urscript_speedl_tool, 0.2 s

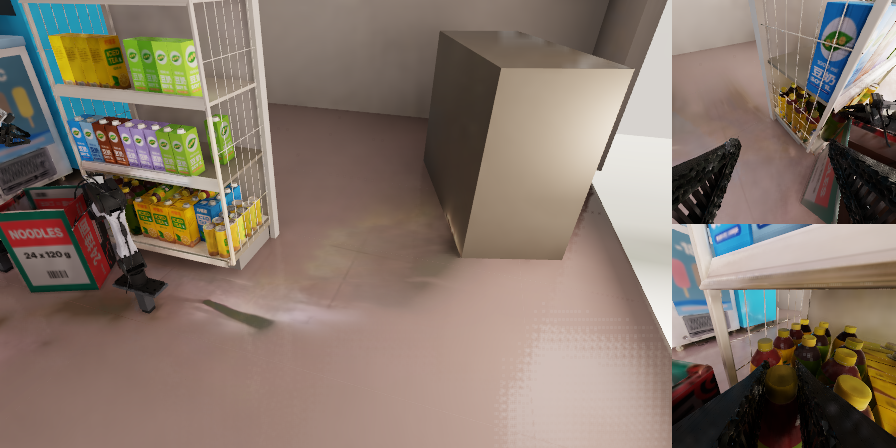R -1048 809 1611, -23 -3 97, 97 0 23, 29. L -1371 604 1684, 75 42 51, 56 2 -83, 93. Camera 1074, 0 53 85, 100 0 0

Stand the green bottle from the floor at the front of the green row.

speedl(in_tool([-0.041, 0.005, 0.089, -0.16, 0.02, -0.04]), a=5) # right
rq_move(255) # right
speedl(in_tool([0.005, -0.001, 0.001, -0.01, 0.02, -0.01]), a=5) # left
rq_move(0) # left
